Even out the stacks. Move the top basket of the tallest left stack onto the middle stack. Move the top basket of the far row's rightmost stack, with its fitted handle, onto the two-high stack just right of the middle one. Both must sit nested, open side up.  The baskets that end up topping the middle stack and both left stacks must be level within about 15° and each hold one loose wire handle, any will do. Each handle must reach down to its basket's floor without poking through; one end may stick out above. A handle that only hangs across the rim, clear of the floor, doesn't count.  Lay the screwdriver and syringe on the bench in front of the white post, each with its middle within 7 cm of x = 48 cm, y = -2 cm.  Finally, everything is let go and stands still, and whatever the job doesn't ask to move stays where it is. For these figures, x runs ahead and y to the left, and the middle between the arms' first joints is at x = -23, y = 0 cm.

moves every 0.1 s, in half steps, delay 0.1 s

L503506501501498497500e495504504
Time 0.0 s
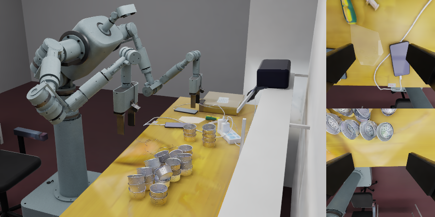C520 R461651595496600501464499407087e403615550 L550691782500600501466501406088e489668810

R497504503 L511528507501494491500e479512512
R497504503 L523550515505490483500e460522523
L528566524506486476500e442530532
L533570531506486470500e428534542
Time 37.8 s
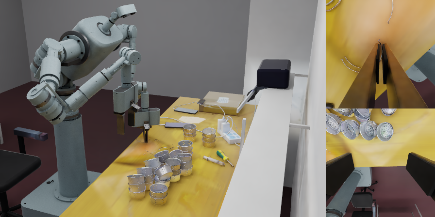C520 R461651595496600501464499407087e403615550 L476717707500600500403500477004e456676784

L499494498
hold
hold
L512498493496494500500e503500503
L542496480487480500500e514500508
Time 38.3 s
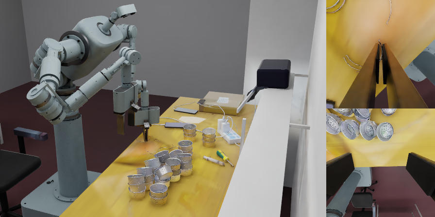C520 R461651595496600501464499407087e403615550 L476716707500600500403500476004e457675783

L584490462475464501500e524500512
L627478451465450498500e535498519
L663462450456438497500e543496523
L695438456449430495500e548496525
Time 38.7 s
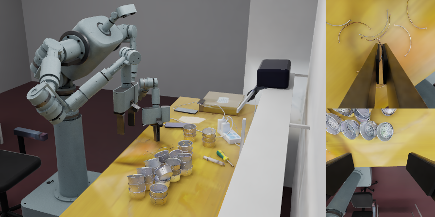C520 R461651595496600501464499407087e403615550 L501711696505596473418489444004e463675786

L714416472445430497500e548492525
L719396491445432495500e547492523
L707386513447438494500e543492523
L677388524452450492500e535492519
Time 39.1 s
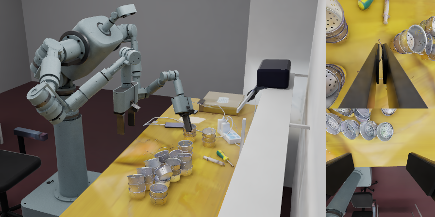C520 R461651595496600501464499407087e403615550 L545690692529578445453462421004e472673791

L635408531464462494500e526492514
L581442523479478495500e516496509
L531478510493492498500e506498504
L505496502
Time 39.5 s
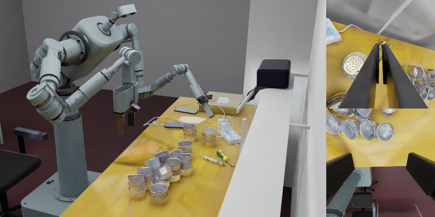C520 R461651595496600501464499407087e403615550 L564677696542567439465449421004e476672793

hold
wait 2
L500512500
L500524500
L501526502e507504530
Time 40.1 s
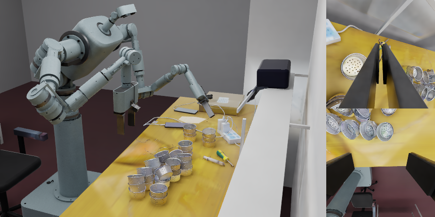C520 R461651595496600501464499407087e403615550 L564678696542566438466448421004e476673794

L501526504e511504534
L501528504
L499530503
L499530503
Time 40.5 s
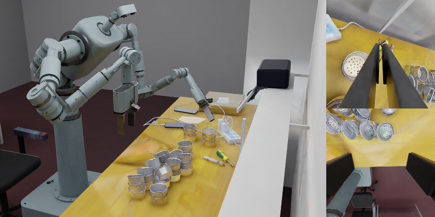C520 R461651595496600501464499407087e403615550 L565684697542566438466448421004e477673799

L499530503e500504523
L501530502e503504526
L501532504
L501530502
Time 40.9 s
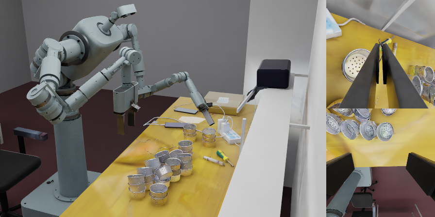C520 R461651595496600501464499407087e403615550 L565689697542566438466449421004e476674802

L498522501
L499520503
L501522502
L501514502500500500514
